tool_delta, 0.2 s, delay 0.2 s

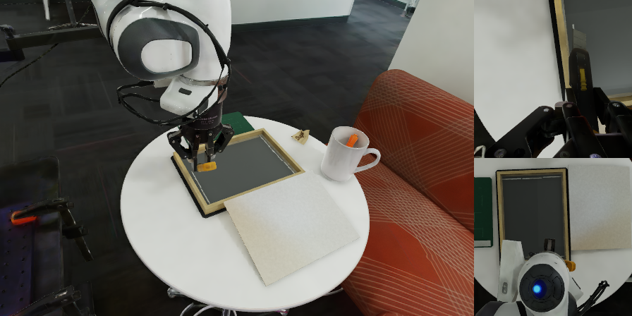R -39 448 468, -1 100 -2, 94 2 35, 25. Camera 551, 6 67 74, 100 -9 0

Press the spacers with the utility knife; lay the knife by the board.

R480502501499501513475
